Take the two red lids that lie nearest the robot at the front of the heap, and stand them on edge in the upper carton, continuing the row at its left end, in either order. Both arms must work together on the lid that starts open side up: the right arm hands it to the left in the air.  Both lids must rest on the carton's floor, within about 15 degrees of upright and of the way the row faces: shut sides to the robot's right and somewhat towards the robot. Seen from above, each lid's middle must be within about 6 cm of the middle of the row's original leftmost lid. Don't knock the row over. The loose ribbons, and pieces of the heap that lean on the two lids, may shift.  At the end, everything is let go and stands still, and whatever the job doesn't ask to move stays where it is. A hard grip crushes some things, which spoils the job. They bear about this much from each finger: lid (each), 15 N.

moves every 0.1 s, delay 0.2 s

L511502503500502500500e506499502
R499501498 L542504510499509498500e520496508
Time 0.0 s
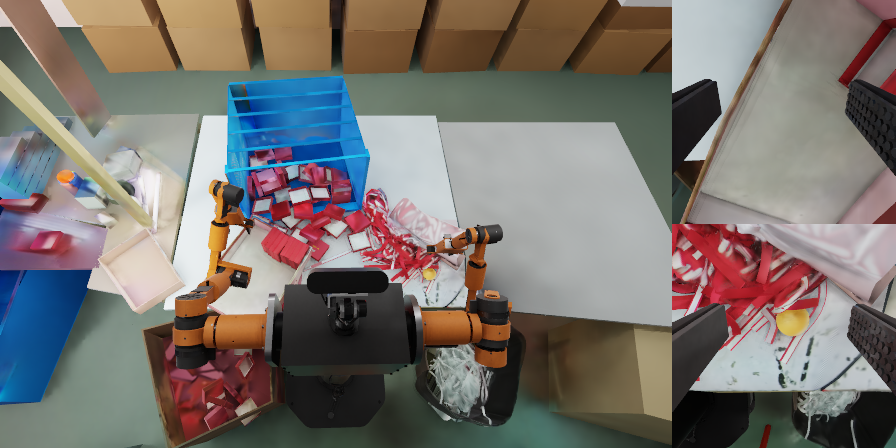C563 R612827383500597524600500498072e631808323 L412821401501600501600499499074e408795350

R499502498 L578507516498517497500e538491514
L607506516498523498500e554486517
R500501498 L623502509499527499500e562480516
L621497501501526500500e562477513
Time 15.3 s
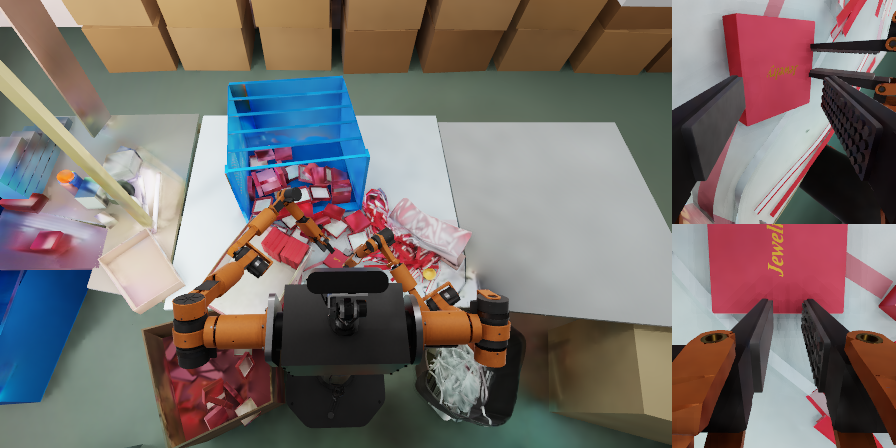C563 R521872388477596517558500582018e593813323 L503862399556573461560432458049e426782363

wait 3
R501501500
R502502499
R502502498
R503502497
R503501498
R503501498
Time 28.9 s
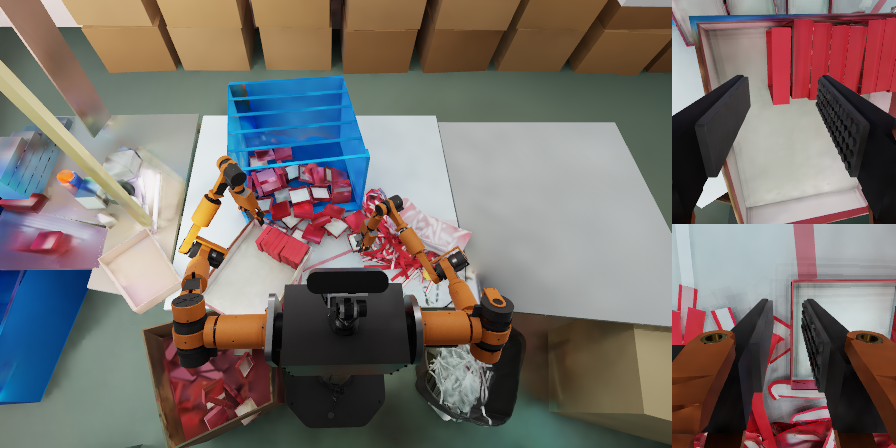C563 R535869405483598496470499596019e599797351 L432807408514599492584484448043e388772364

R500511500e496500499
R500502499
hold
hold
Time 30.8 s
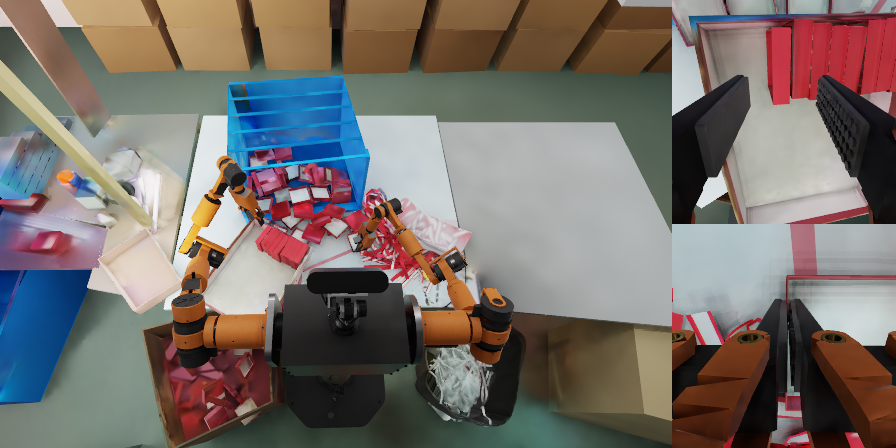C563 R535874405483599496469499595001e599799350 L432807408514599492584484448043e388772364

R504495489
R504492489
R502479491500501503500
R500467493499503506500
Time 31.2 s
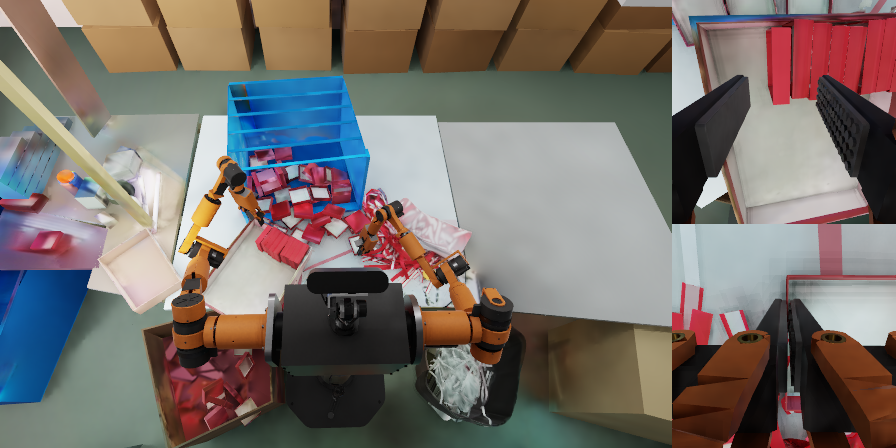C563 R537872400484599495469499595001e602800348 L432807408514599492584484448043e388772364

R497464495499504509500
R495465495499504510500
R494464496498504511500
R491465497498504512500
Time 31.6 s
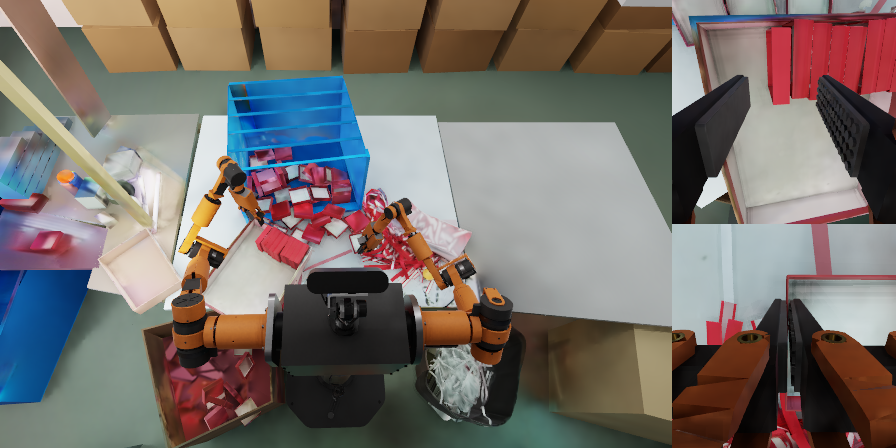C563 R535857397471596495474497597001e606801346 L432807408514599492584484448043e388772364

R489465497498504512500
R489465498498505513500
R488465499498505513500
R487465499498505514500
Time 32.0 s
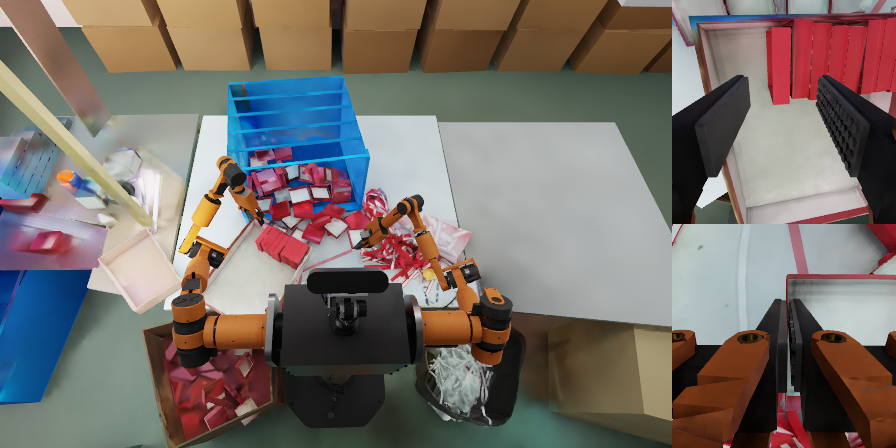C563 R531842396453588495481496598001e609802345 L432807408514599492584484448043e388772364

R486466499498505514500
R486466499497505514500
R485466500497505515500
R484466500498506515500
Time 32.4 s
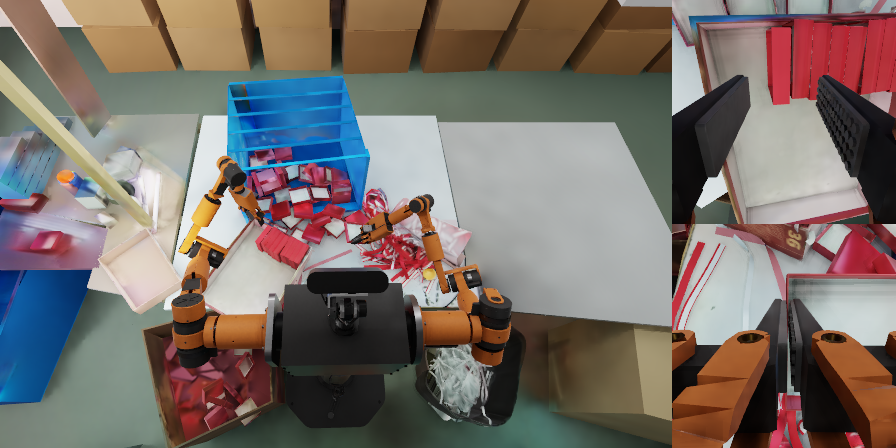C563 R525827396436577496489497599001e609804342 L432807408514599492584484448043e388772364

R484465500498506515500
R484466500498505516500
R491482500498503509500
R497496500
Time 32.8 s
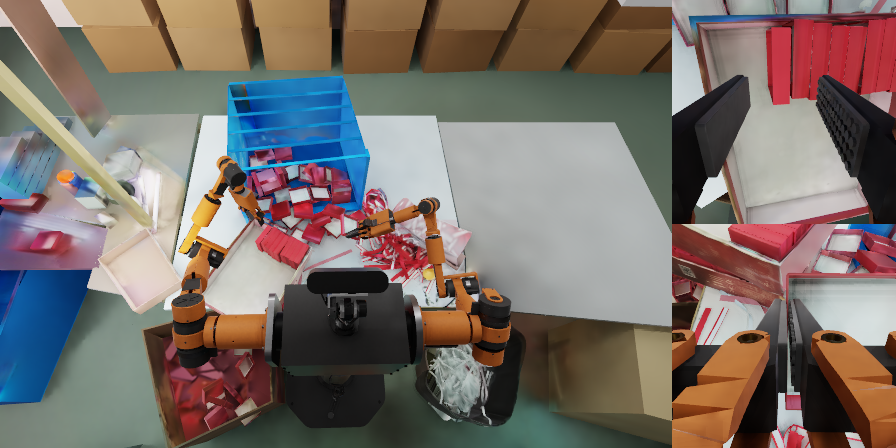C563 R518811396419559499498499600001e607806339 L432807408514599492584484448043e388772364

hold
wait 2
L506501501501499499500e502501500
L523504503501496496500e507505499
L545507504501491491500e514510498
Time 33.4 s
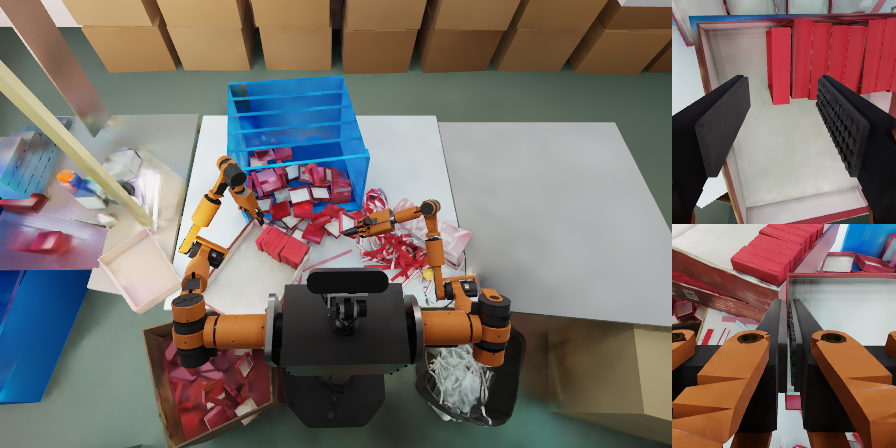C563 R517810396418557499499500600001e606806337 L433808408514599492584484448043e389773364

L564508503500488487500e521515497
L577505502499486484500e525518496
L587501500497484481500e528519494
L587495497495483480500e529519492
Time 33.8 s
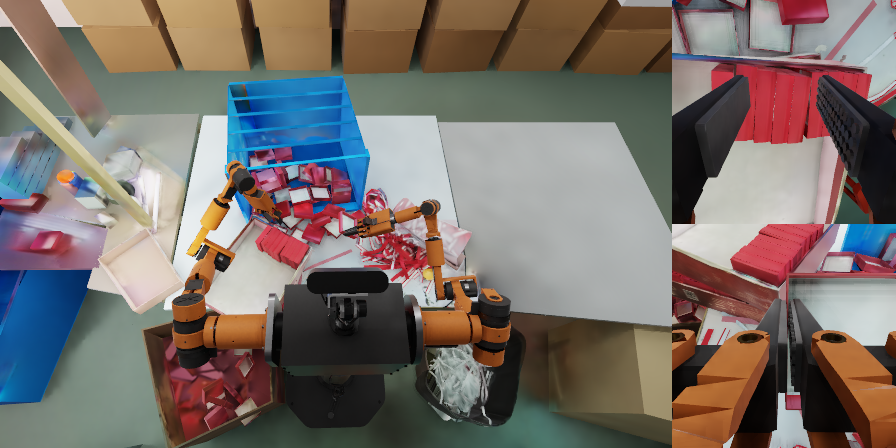C563 R517810396418557499499500600001e606806337 L458810410533594497588468464043e396778362

L584488494493484480500e529518491
L577484493492486481500e526515492
L566482492492488483500e523513492
L549484493493491487500e518510493
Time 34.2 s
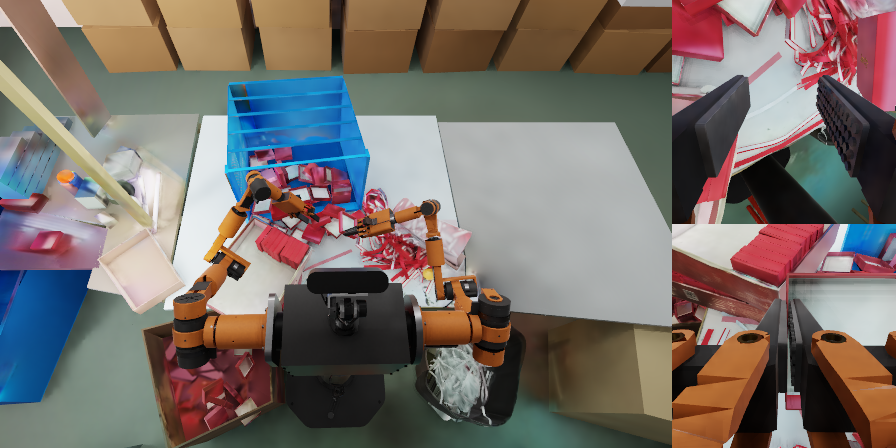C563 R517810396418557499499500600001e606806337 L494806409560580500580441491043e407785360

L527490495496495492500e510506495
L509496498499499497500e503503498
hold
hold
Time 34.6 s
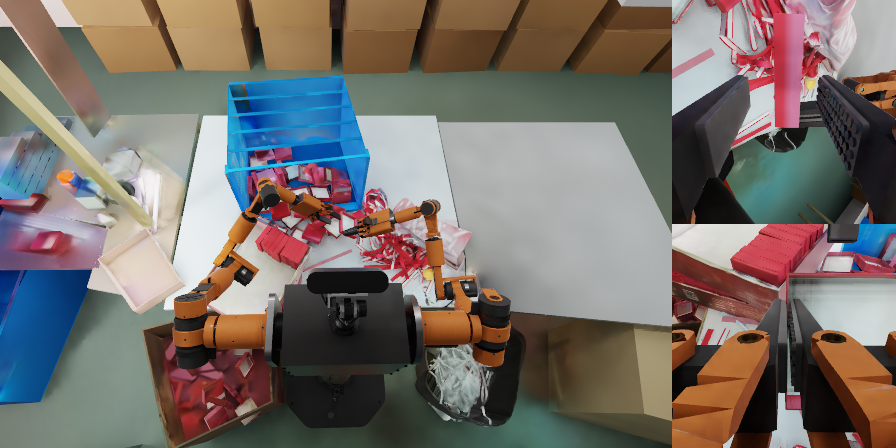C563 R517810396418557499499500600001e606806337 L508802406570572501572430501043e413789358

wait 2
L508507501e504502498
L521519502e511505496
L523520502501501500500e511505496
L511510501e505503498
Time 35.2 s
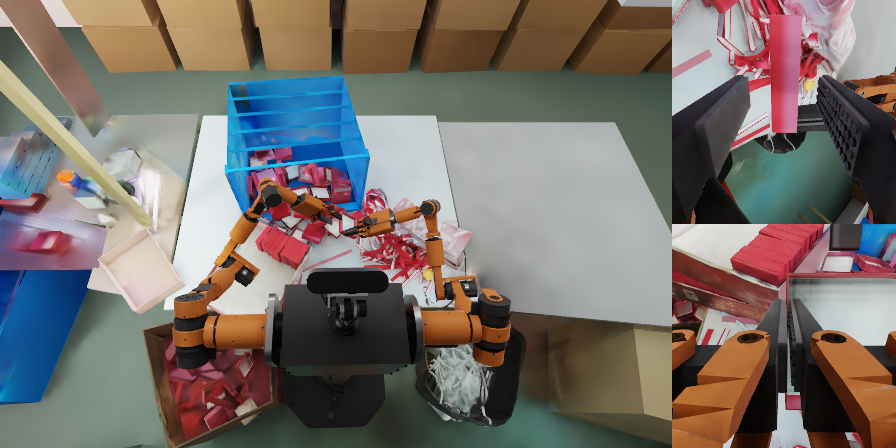C563 R517810396418557499499500600001e606806337 L512805407570572501572430501043e415789357

L503502500
hold
hold
hold
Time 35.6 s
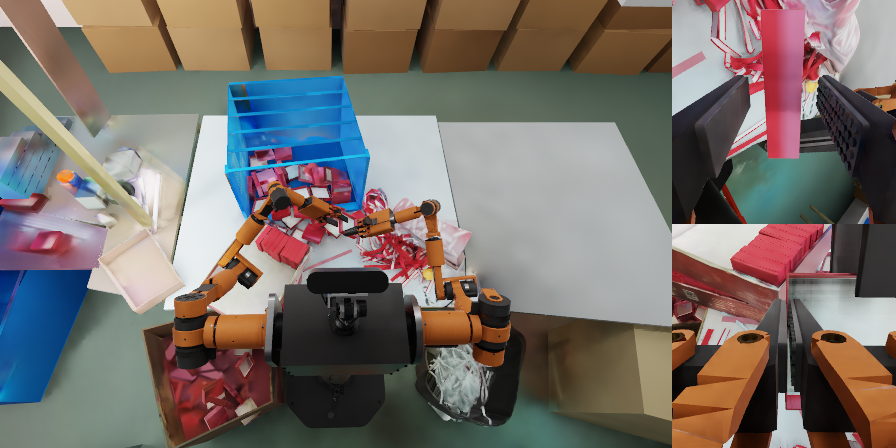C563 R517810396418557499499500600001e606806337 L515808407570572501572430500043e417790357

L500500500500500500476
L500500500500500500476
L500500500500500500484
hold
hold
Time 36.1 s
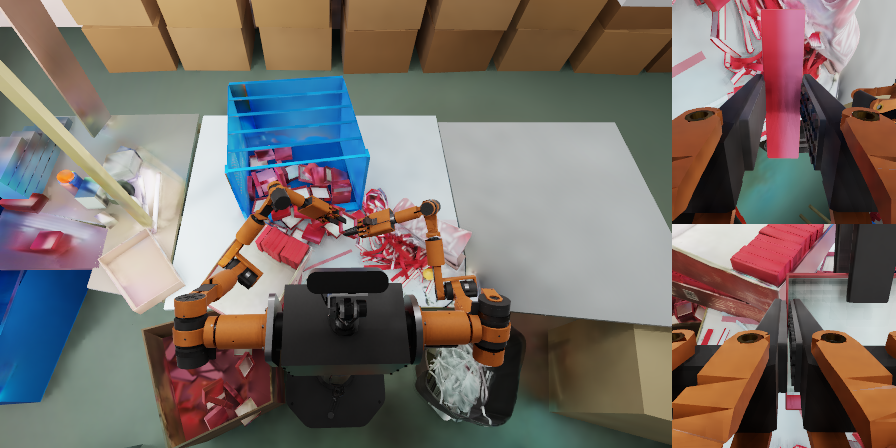C563 R517810396418558499499500600001e606806337 L515808407569572501572431500021e417790357

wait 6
R500500500500500500514
R500500500500500500515
R500500500500500500511
hold
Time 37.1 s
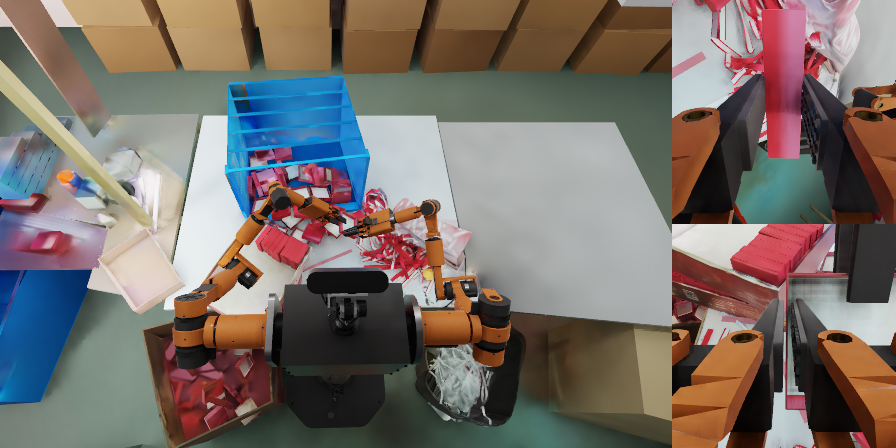C563 R517810396418558499499500600012e606806337 L515808407569572501572431500021e417790357

hold
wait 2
R504496500
R508493500
R510492500
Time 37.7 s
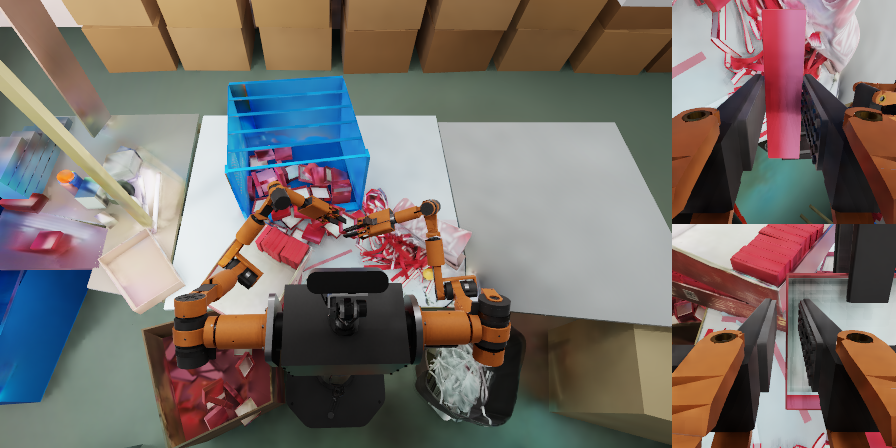C563 R517810396418558499499500600014e606806337 L515808407569572501572431500021e417790357

R510491500
R508493500
R516487500501500500516 L500489500
R526478500500500500516 L500478500
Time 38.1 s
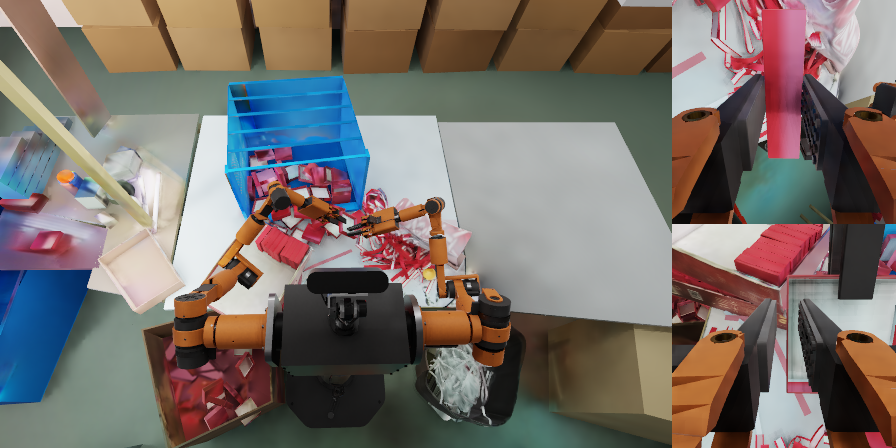C563 R521806396418558499499500600014e609805339 L515808407569572501572431500021e417789357

R531473501500500500527 L500474500
R532472501501500500518 L500474500
R518484501500500500512 L500486500e496491507
R504497500 L500497501e495497503
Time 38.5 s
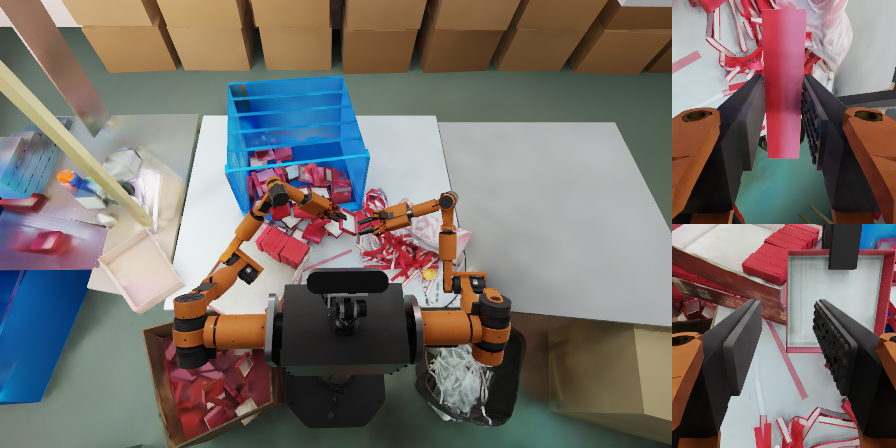C563 R533796396418557499499500600043e613802343 L515798407569572501572431500021e418786360

hold
hold
hold
hold
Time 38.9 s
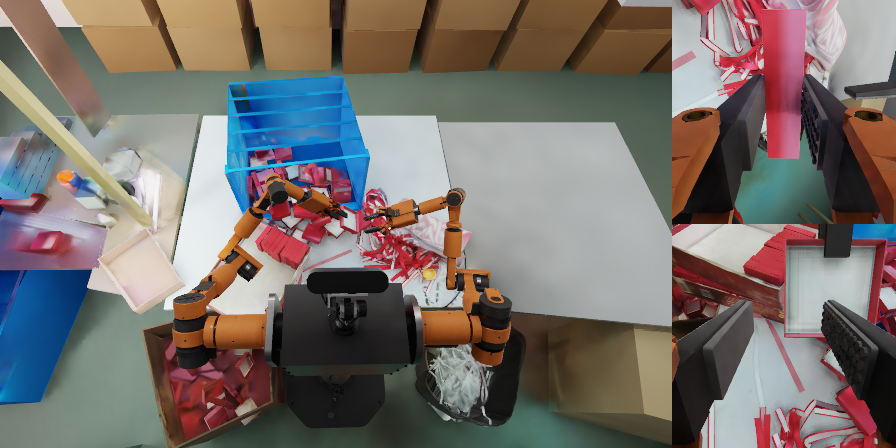C563 R535794396418557500499499600044e615801344 L516797407570572501572430500021e417784361

L498500502499498500500e500501499
L491501510498494501500e501500500
L483501520496489504500e502499501
L473502528494483506500e504497502
L465502534493478506500e504497502
L456502538491474506500e505497502
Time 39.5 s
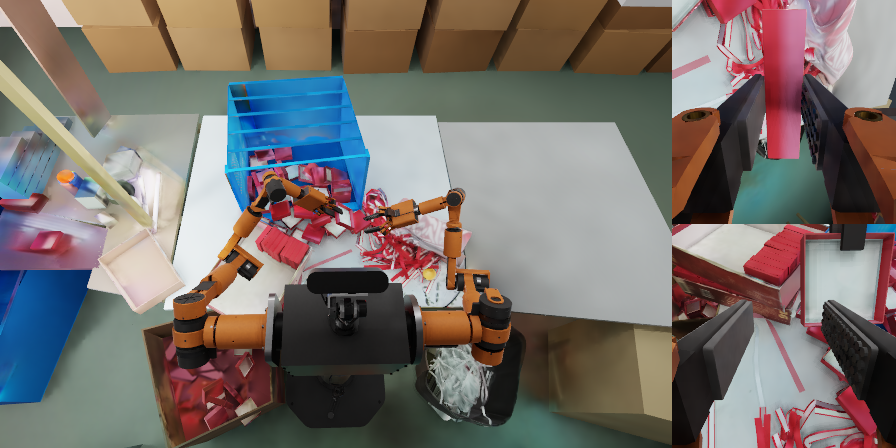C563 R535794396418557500499499600044e615801344 L508798415565576507574435516021e418784362

L448502537489470507500e506495503
L440503535487465507500e507494503
L435504529485463506500e507495503
L431505522484460505500e508494503
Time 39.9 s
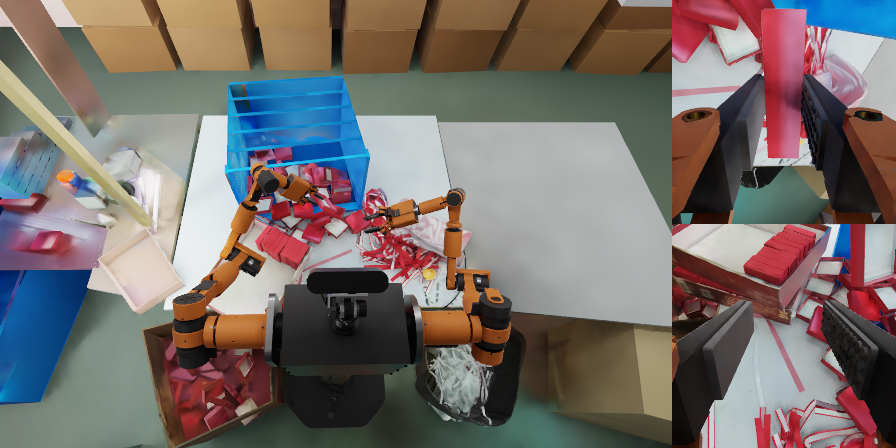C563 R535794396418557500499499600044e615801344 L485799430550584521562448559021e420782363

L430505514483458504500e508495503
L430506504482457503500e509494503
L434506494482457503500e509494503
L440507485481457503500e509494502
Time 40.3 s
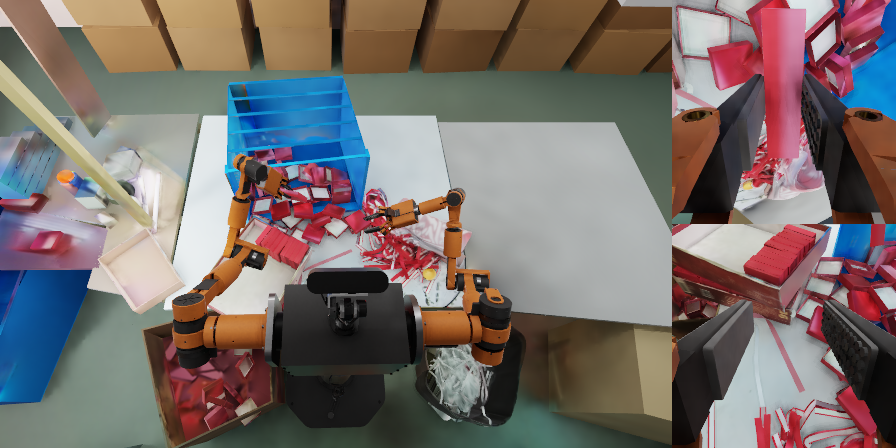C563 R535794396418557500499499600044e615801344 L454801436530592523512472595021e423780364

L447507477481459502500e509494502
L456506472483462501500e509495501
L463505469483464501500e508495501
L472504470484469502500e507495502
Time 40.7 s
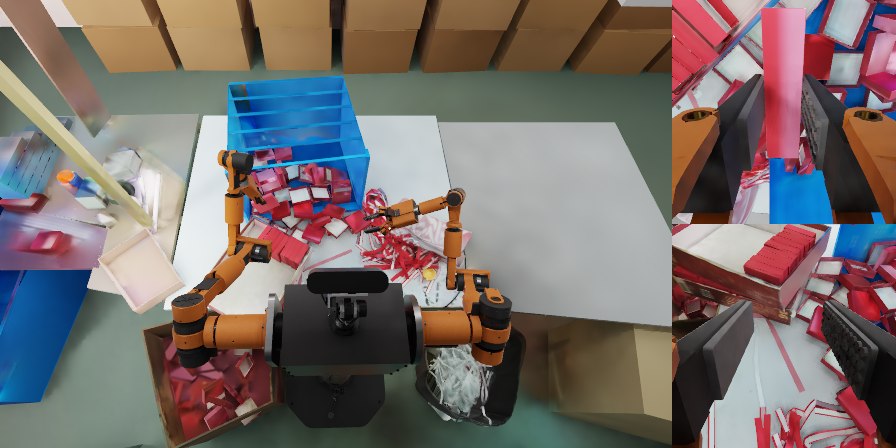C563 R535794396418557500499499600044e615801344 L431805426516598511452499588021e427778365

L480502472486474502500e506496501
L485501476489479501500e505497501
L491501482492485501500e504498500
L495500489495492500500e502499500
